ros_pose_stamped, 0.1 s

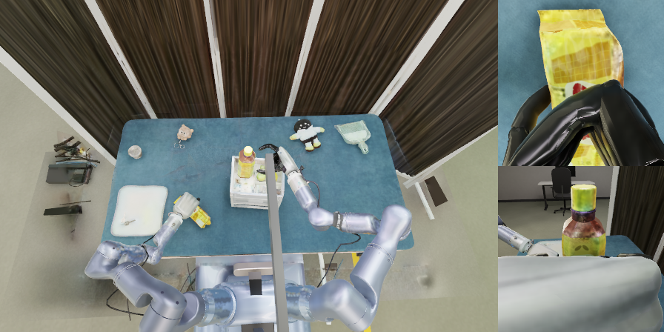R 476 -33 326, 11 98 -15, 99 -11 0, 81, tips -14 84 131, -24 151 141, -26 84 88, -42 83 81, -55 84 64. L 380 282 29, -1 -1 -100, 75 -66 0, 58, tips 25 89 121, 46 139 138, 36 81 79, 48 81 65, 66 80 60. Camera 60 36 1229, 40 -3 -92, -2 -100 2
right_pose: {position: {x: 0.4763, y: -0.0331, z: 0.3258}, orientation: {x: -0.566, y: -0.507, z: -0.484, w: 0.435}}
right_gripper: {position: 0.0814}
right_thumb: {thumb_x: -0.0138, thumb_y: 0.0836, thumb_z: 0.1314}
right_index: {index_x: -0.0242, index_y: 0.1505, index_z: 0.1408}
right_middle: {middle_x: -0.0262, middle_y: 0.0841, middle_z: 0.0882}
right_ring: {ring_x: -0.0418, ring_y: 0.0827, ring_z: 0.0810}
right_little: {little_x: -0.0548, little_y: 0.0843, little_z: 0.0637}
left_pose: {position: {x: 0.3798, y: 0.2822, z: 0.0289}, orientation: {x: 0.912, y: 0.410, z: -0.006, w: 0.001}}
left_gripper: {position: 0.0581}
left_thumb: {thumb_x: 0.0248, thumb_y: 0.0893, thumb_z: 0.1211}
left_index: {index_x: 0.0461, index_y: 0.1387, index_z: 0.1382}
left_middle: {middle_x: 0.0364, middle_y: 0.0808, middle_z: 0.0787}
left_ring: {ring_x: 0.0480, ring_y: 0.0814, ring_z: 0.0650}
left_little: {little_x: 0.0662, little_y: 0.0798, little_z: 0.0597}

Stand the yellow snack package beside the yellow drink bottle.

right_pose: {position: {x: 0.4734, y: -0.0391, z: 0.3242}, orientation: {x: -0.567, y: -0.512, z: -0.482, w: 0.429}}
right_gripper: {position: 0.0872}
right_thumb: {thumb_x: -0.0138, thumb_y: 0.0838, thumb_z: 0.1313}
right_index: {index_x: -0.0242, index_y: 0.1503, index_z: 0.1408}
left_pose: {position: {x: 0.3787, y: 0.2790, z: 0.0412}, orientation: {x: 0.914, y: 0.405, z: 0.007, w: 0.000}}
left_gripper: {position: 0.0137}
left_thumb: {thumb_x: 0.0250, thumb_y: 0.0890, thumb_z: 0.1214}
left_ring: {ring_x: 0.0480, ring_y: 0.0814, ring_z: 0.0651}
